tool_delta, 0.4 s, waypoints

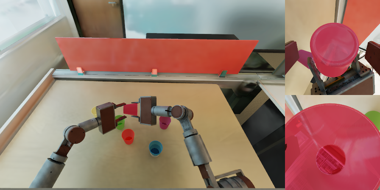R -52 659 496, -71 54 45, 0 64 -77, 74. L -111 654 482, 71 30 63, 0 -91 42, 79. Base. Camera 831, 0 73 68, 100 0 0

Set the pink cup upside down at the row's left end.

R497501500500500501458 L497503524499500500493 B500500500
